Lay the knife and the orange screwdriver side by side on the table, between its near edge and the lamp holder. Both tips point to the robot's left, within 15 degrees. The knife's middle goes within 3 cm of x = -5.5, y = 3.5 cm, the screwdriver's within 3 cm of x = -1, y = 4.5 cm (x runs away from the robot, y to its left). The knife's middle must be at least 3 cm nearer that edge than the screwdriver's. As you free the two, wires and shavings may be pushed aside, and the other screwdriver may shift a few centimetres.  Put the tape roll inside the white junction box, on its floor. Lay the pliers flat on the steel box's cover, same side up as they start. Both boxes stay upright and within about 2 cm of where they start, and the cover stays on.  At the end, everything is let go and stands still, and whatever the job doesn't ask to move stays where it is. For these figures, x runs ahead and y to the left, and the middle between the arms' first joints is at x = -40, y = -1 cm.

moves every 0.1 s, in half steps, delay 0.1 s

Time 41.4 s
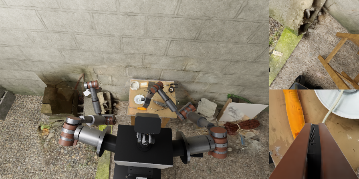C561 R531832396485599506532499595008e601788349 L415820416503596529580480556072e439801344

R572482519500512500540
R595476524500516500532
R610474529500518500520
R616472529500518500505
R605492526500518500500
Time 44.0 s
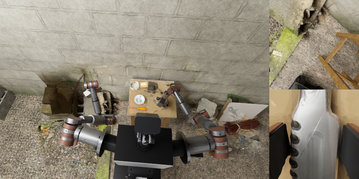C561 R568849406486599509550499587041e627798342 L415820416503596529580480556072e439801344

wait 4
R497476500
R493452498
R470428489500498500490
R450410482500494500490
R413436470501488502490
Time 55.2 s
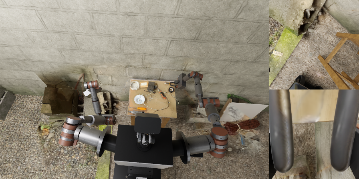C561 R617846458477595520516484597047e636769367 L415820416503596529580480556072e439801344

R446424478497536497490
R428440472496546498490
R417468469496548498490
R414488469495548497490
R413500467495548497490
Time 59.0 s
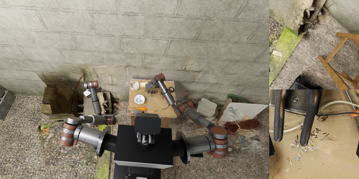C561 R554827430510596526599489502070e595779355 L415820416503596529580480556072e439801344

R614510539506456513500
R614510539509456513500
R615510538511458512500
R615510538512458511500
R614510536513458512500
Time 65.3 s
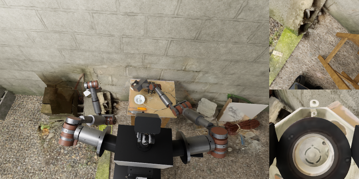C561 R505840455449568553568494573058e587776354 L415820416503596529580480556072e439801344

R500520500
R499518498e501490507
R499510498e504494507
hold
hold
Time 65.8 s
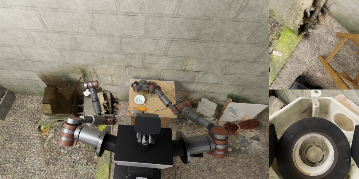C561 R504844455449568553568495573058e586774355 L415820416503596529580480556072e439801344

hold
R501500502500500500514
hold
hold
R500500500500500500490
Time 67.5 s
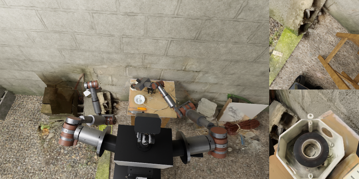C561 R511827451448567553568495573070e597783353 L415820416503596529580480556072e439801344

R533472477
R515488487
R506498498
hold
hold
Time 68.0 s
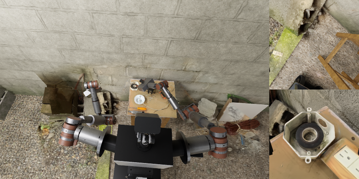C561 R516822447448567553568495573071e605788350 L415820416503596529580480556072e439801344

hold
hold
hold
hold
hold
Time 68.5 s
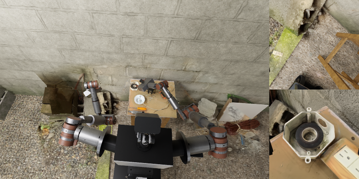C561 R516822447448567553568495573071e605788350 L415820416503596529580480556072e439801344

hold
hold
hold
hold
hold
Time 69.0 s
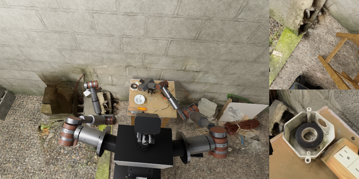C561 R516822447448567553568495573071e605788350 L415820416503596529580480556072e439801344

done
